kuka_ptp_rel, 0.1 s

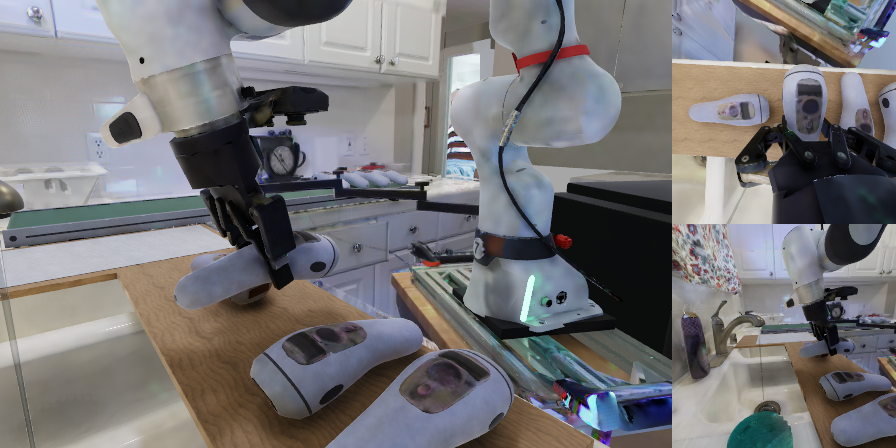R joints 24 5 0 -128 -3 114 -5, 406 167 89, -30 -17 -94, -49 87 0, 60. Camera 400 591 237, -16 -96 -22, -99 17 0

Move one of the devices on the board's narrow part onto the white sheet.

PTP_REL {A1 -0.37, A2 0.17, A3 -0.31, A4 1.00, A5 -0.88, A6 -0.81, A7 -2.09}
GRIP(19.8)
